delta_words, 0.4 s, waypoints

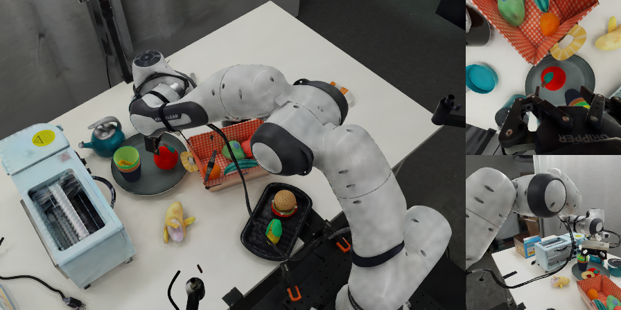R -216 1098 797, -1 100 -2, -34 -2 -94, 88. Camera 1233, 0 83 56, 100 0 0

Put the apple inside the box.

R left 3 down 9 away 9 tipaway 1 ccw 1 tipright 1 open 1
